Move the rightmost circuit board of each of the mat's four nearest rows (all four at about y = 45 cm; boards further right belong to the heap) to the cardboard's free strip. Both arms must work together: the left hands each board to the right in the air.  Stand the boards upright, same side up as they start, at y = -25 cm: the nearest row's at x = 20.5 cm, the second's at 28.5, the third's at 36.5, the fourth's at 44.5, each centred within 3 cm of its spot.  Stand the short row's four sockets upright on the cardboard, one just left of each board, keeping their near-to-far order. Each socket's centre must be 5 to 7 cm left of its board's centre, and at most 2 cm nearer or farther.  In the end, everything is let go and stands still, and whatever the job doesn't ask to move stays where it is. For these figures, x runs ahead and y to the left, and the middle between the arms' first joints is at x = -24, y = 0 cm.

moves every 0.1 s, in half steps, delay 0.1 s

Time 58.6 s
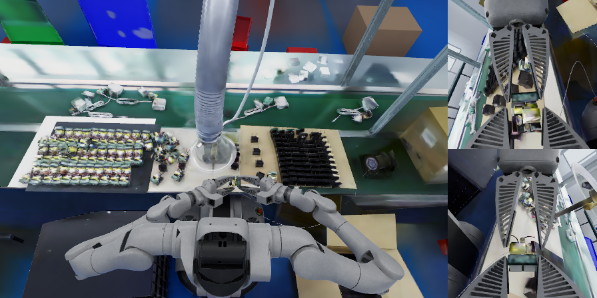C557 R528791387425547547492424564042e624732271 L521791386572545552498577436054e386737299

hold
hold
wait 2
R519498505495508504500 L471496492499498498500
R539496510492518509500 L443490486498496497500
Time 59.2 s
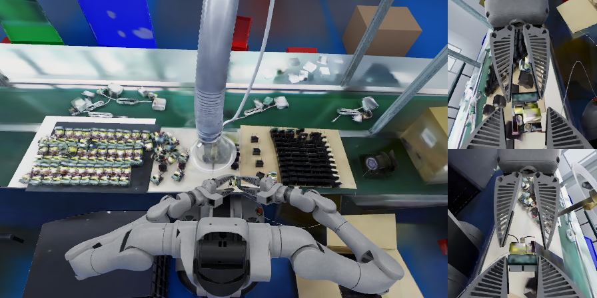C557 R528790387425547547493424564042e623732271 L519789388572545553499577437061e385735299

R542502508490520510500 L447502465495500497500
R536508510487520513500 L446514464490494490505
R532506515485520517500 L436520471488486484505
R531504516487520516500 L439526471486486483500e497478428
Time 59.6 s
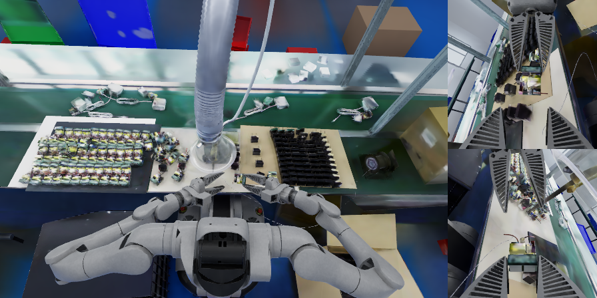C557 R536789390428543554510429570042e621733265 L505786387571540558509577437064e379721291

R529508518485520517500 L440528476485484481500e503492423
R530508519483522521500 L433520489485480478500
R526506517487518516500 L447516494489484483500
R522504518488518514500 L447512501489484486500
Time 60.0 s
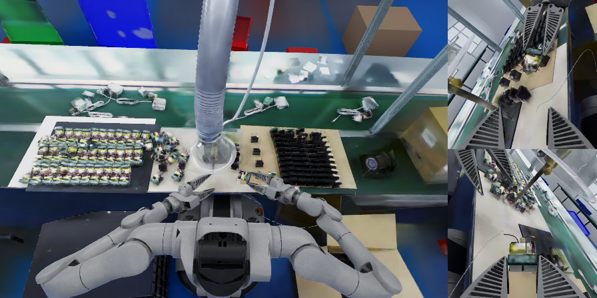C557 R541791393430540560527438574042e619735263 L493789386569535563525570433065e379718279

R523504520486520518500 L436504512488480484500
R523504520488518517500 L439504513488482484500
R525502521488518514500 L440504517488482484500
R525502521487520516500 L436502522486482486500
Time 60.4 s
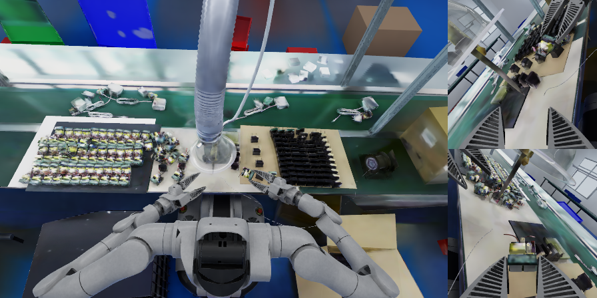C557 R545791397434538565543449574042e617737261 L480789390564533569541561433065e380717272

R523502520487520516500 L435502524486482486500
R522502518487520513500 L436502525487482487496
R522500518487522513500 L435500528486482488500
R524500517487522513500 L434500529484482487500
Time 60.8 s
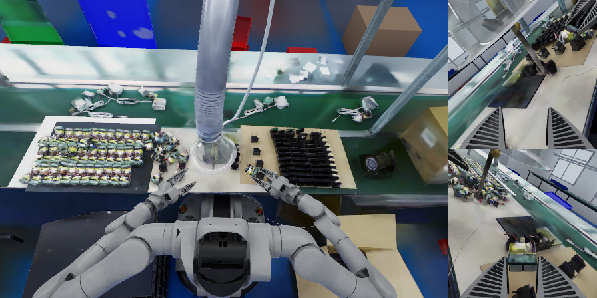C557 R549791401440537570558460571042e615738259 L467788396558534574555551434061e381716268

R516504508491514507500 L458506518489488493500
R516504508492514506500 L458506518491488495500
R523502513489520509500 L444502529487484490500
R526504513486522511500 L436502535486482488500e497492502
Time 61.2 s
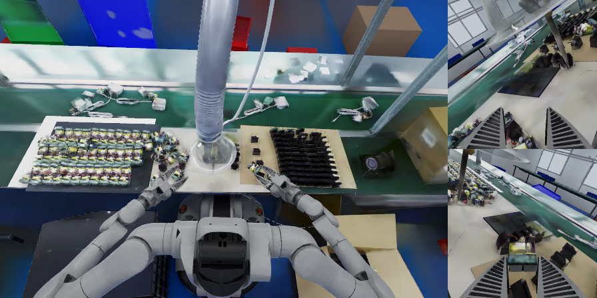C557 R553791404446539575568468566042e613739257 L457788401553537577564542436061e382715266

R526504513485524510500 L434504536484480490495e497492505
R527504515485526507500 L436506535483478491495
R523500513488522507500 L445506531485480491500
R524498514486522508500 L448506531485480491500
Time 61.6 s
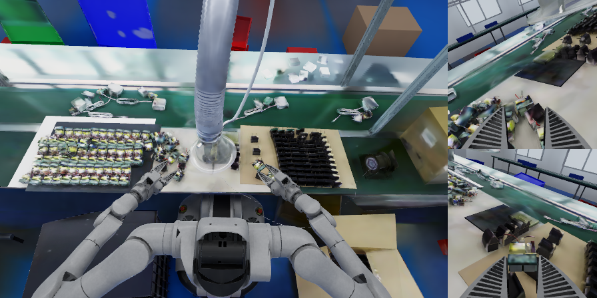C557 R557792406455543579579478557042e611741256 L445789407545541579575532441055e381715267

R528498519486526508500 L439506536485478491500
R521498517489522506500 L451504531488482494500
R520500515488524507500 L449508532487480493500
R522502515485528507500 L442512536484474492500
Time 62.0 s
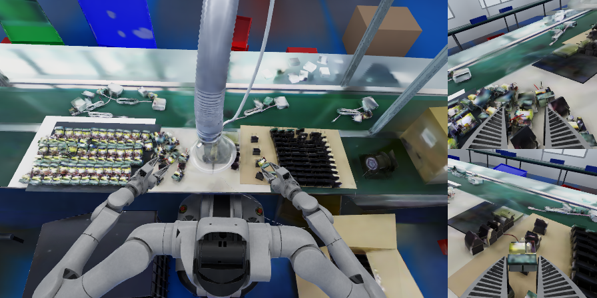C557 R563792409467548581589486544042e609744258 L434790414536547581584522450055e381716269

R517498512489520506500 L454508529488480494500
R517496515489522506500 L457508529488480494500
R522500515487530506500 L444512536484474492500
R511494514492520503500 L461508528489482496500
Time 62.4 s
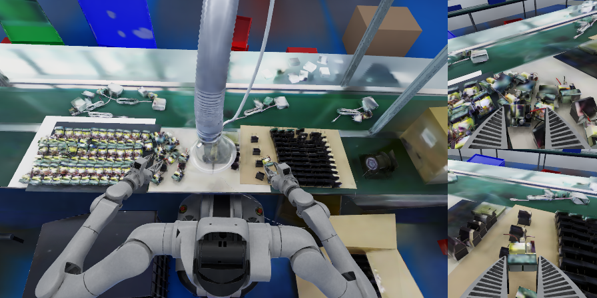C557 R568794412483556581597494525042e603753264 L422793421523555581593512466055e380718274

R511492517492522503500 L462508530489482496500
R518502516487530506500 L449516532484474492500
R510494515492520503500e468536553 L461506528489482496500
R508508517495518504500e479520535 L464502528490482497500
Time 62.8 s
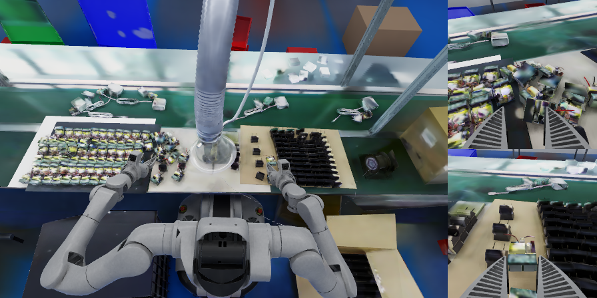C557 R571794415494561579600498509042e595762274 L413795427514561578597507478055e379720281

R514530512492520503500 L460512527486478496500
R511528511492518503500 L461504531489482496500
R502530506497508502500 L470498526492486496500
R497528502 L476500519493488498500
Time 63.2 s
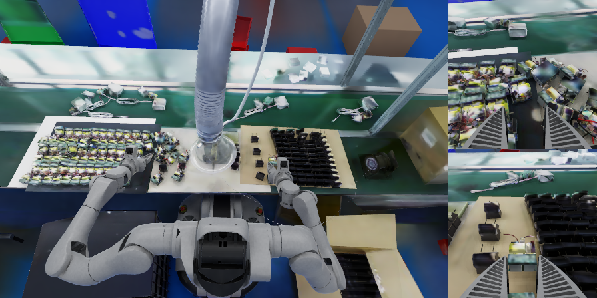C557 R573799417502564577600500498042e591765278 L406797431505567574600502491055e379722288

R502528499 L483500514496492498500
R502526496 L487502510496494498500
R502520496 L491504507496494498500
R501516494 L492502506
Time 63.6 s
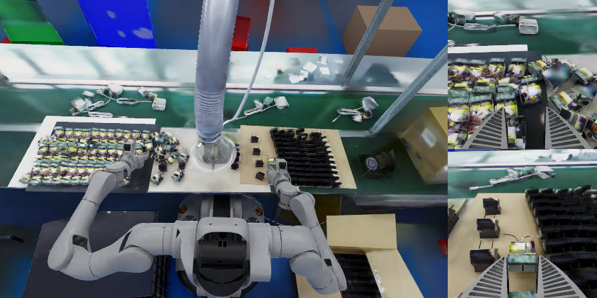C557 R573803417502563577600500498042e591765276 L403798433502569572600501497055e379722292

R499516496 L494502505499496498500
R500516497 L494504502496496498500
R500514497 L495502504
R502514496 L494502505496498498500
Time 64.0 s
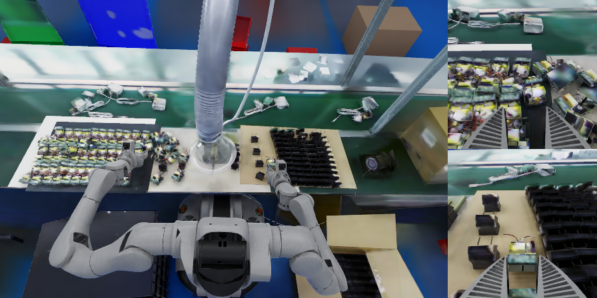C557 R573806417502563577600500498042e591765275 L401798435500570572600501499055e379722294

R502512496 L498504501
R500508497
R499504496
R499504496 L502504496
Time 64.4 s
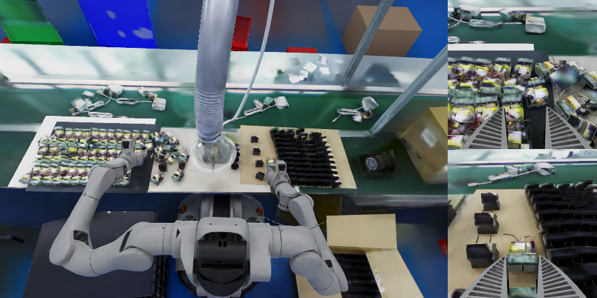C557 R573806417502563577600500498042e591764275 L401798435500570571600500500055e379722295

R499504496
R499504496
R499504496
R500504497
R500504497
R500504497
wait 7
R500504497497500500514 L502508503
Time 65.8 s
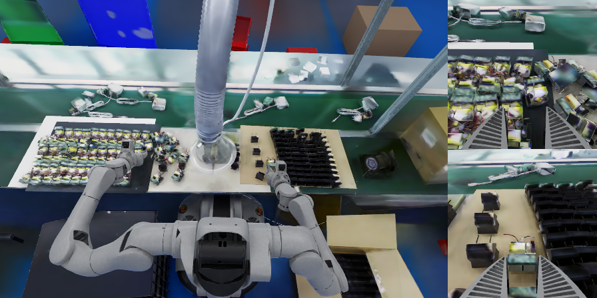C557 R573807417502563577600500497042e591764275 L401799435501571571600500499055e379722295

R500504497497500500512 L507518505
R500472490500500500508 L503518508
R500438484 L500512510
R496454485 L499508508
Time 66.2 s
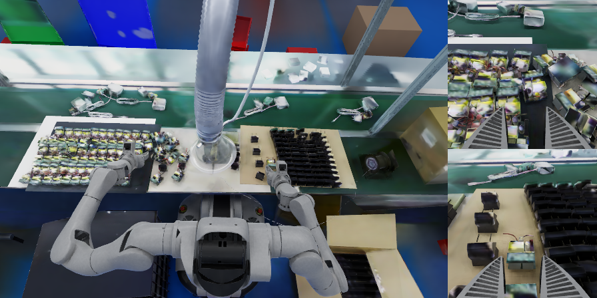C557 R574804415502564577600500497053e591765275 L402803434501572570600500499055e379723296

R495456484 L498506507
R498440478 L498510507
R497450487e511498514 L499508506
R498478497e524490504 L500500490
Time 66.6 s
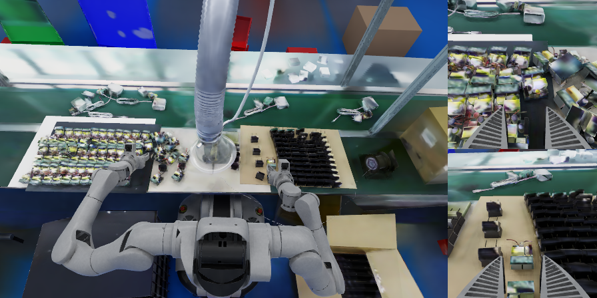C557 R573793411502565576600500498053e590765276 L402806434501572570600500499055e380724295

R502490503 L502496473
L509502460
R500496503 L511506456
R500496503e517492502 L508494471
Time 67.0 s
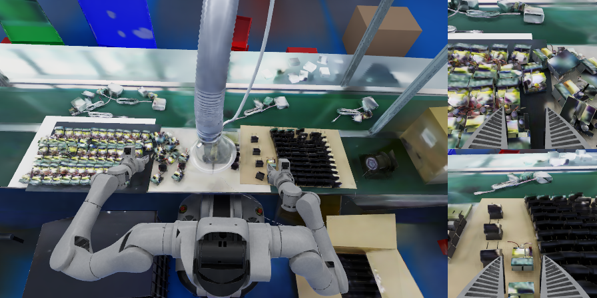C557 R573793411502564577600500497053e592764277 L403805428501571571600499500055e380724290

R498496501e520490500 L503482488
L500470474500494500500
L499470457501490502500
L504482453500492500500
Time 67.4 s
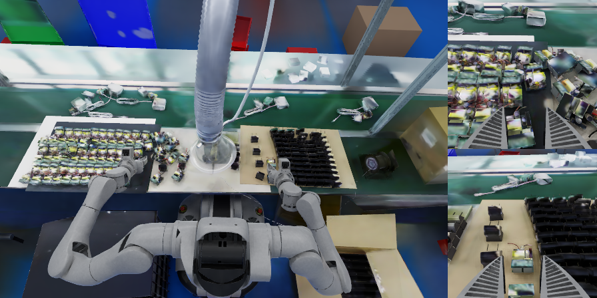C557 R573792411502564577600500497053e594763277 L401799425498570571600500503055e380724286

L502498458499492498500
L500506464499492498500
L501508469499492498500
Re513494500 L501504476500494500500
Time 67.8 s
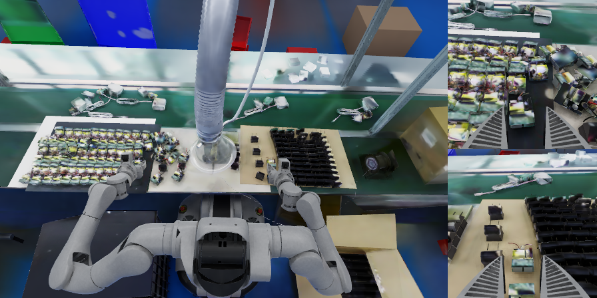C557 R573792411502564577600500497053e595763277 L401799416493571570600500510055e382726278

Re513494500 L502502483502496499500
L500500487502496499500
L495498491501496502500
L498498494501496502500
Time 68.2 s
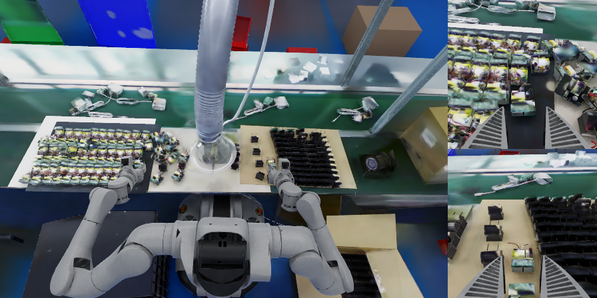C557 R573792411502564577600500497053e596763276 L401800413491571570599500512055e383727274

L499498493503496500500
L501498492502496499500
L498498494
L500496500
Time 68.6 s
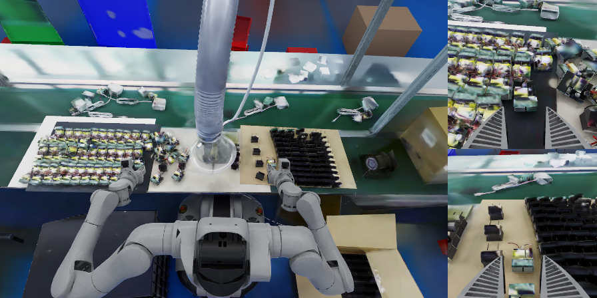C557 R573792411502564577600500497053e596763276 L400800411490571570599500514055e384728273

L503496500
L502496503
L502496503
L502496503
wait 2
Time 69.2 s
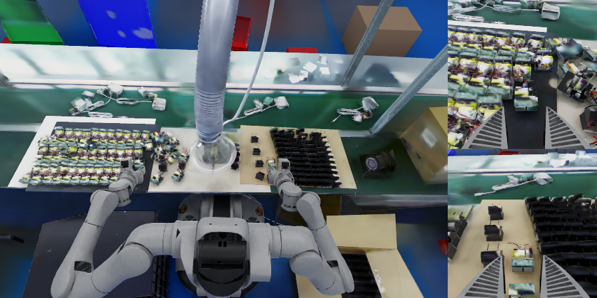C557 R573792411502564577600500497053e596762276 L400800411490571570599500515055e384728273

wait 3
L506520501
L510538500
L501538504
L495532507
L491516512
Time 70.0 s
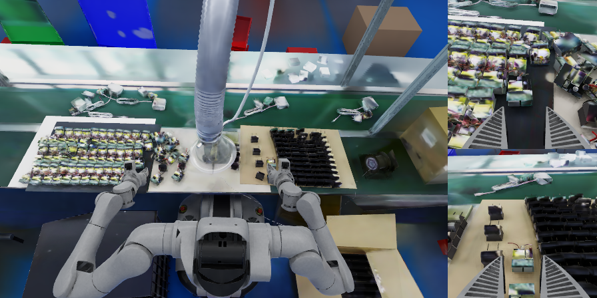C557 R573792411502564577600500497053e596762276 L403806411490571570599499514055e385729274

L490502516
L489498521
L492500522
L493500523
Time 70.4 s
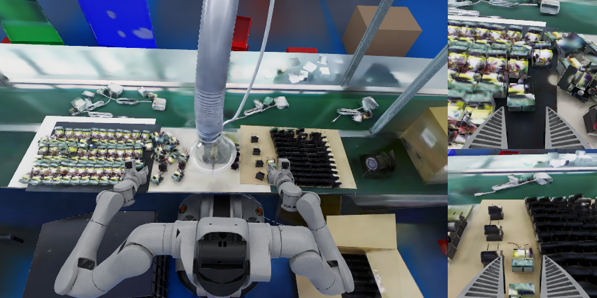C557 R573792411502564577600500497053e596762276 L402807415490571570599499515055e384730277

L493500523
L493500513500498500495
L494500505500498500495
L496502498498500501490
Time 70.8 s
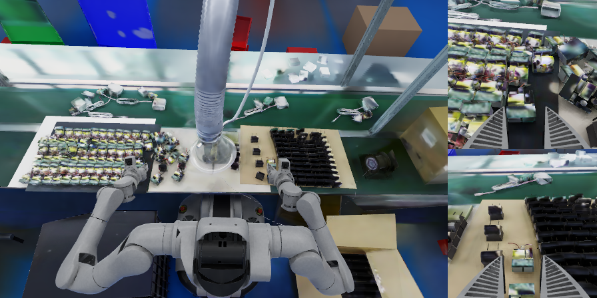C557 R573792411502564577600500497053e596762276 L401807418490570570599499515050e384731280

L498504497498500501490
L498504497498500501490
L498504497500500500490
L498504497500500500495
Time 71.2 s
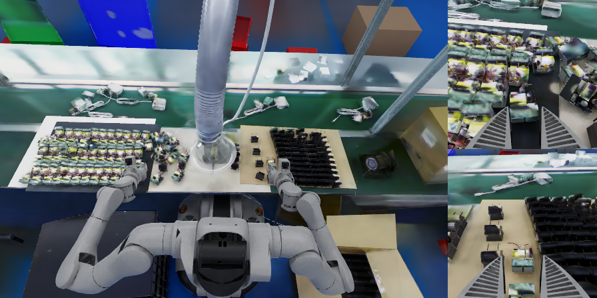C557 R573792411502564577600500497053e596762276 L401807418490570570599499515042e384731280

L499504498500500500495
L500488497498500501495
L502474493498500501505
L509444493
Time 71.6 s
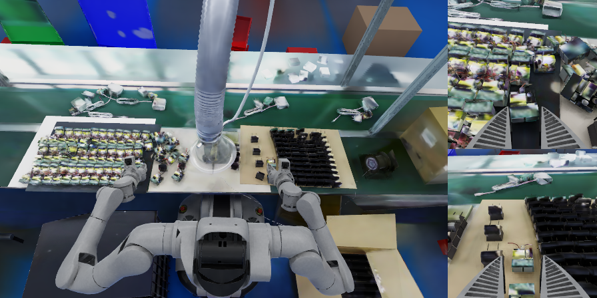C557 R573792411502564577600500497053e596762276 L401805417489571570599500516042e383730280

L513424490
L511452494
L508486497
L504498499
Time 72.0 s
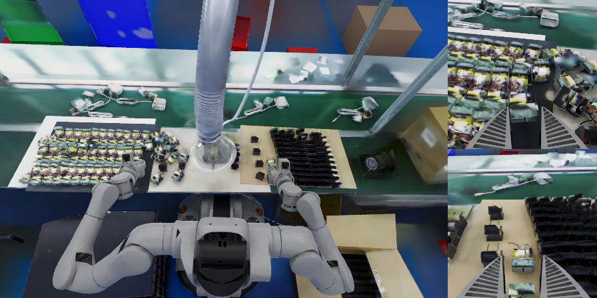C557 R573792411502564577600500497053e596762276 L402795416489571570599500516042e383728279

L503498500
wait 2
R493498495505490496500 L522494493507512502500
R484498490509478493500 L542490485513524507500
R481500482511470491500 L551494475515530509500
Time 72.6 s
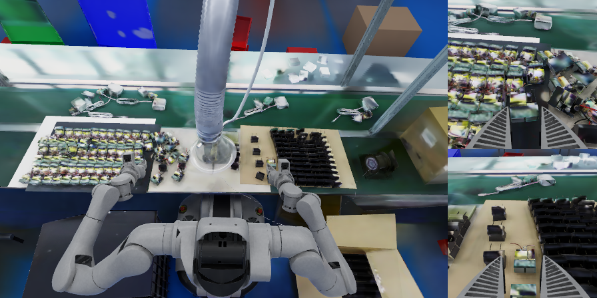C557 R572791411498561579600498505053e599758272 L406794416493567574600502507042e383727274

R477502477511468489500 L556494474515532509500
R476504473511468489506 L556494474515532509500
R473504473511468489506 L556492474515530509500
R477506475511468489505 L556490474516530508500
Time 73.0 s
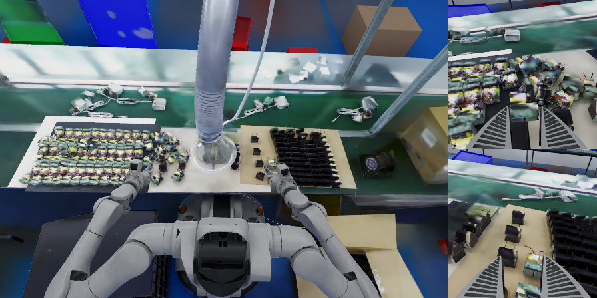C557 R567790408485554583597490524057e608748261 L416792412505559580599509487042e384722265

R476506476511468491500 L556490474517532509500
R477506475510470490500 L557494473516532510500
R479504476511470489500 L557494473516532510500
R478502479513468487500 L560494473516532510500
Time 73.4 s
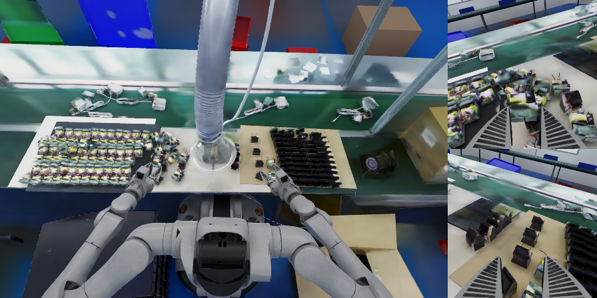C557 R562790404470549582588481544060e613737254 L428789407521550584592519466042e384716259

R478502479513468487500 L563494473516532510500
R477500480513470487506 L567496475516532513500
R477498480513470487506 L569496474517532515500
R489498489509482493500 L543498484509520508500
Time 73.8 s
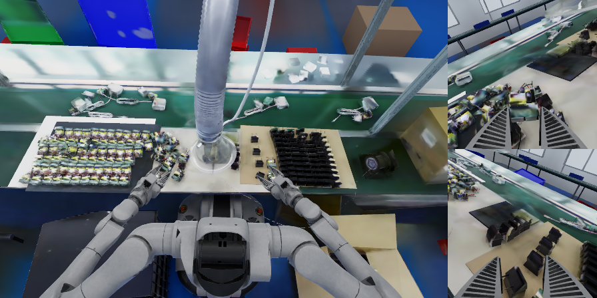C557 R556790399454544577572467561065e616731253 L443787402537542583578533448042e384712259

R489500489508484491500 L542500485509518508500
R480500485511476489500 L558498480513524513500e501510504
R486498488508482491500 L548498483510520510500e504512499
R487498490510482490500 L546496487512518509500
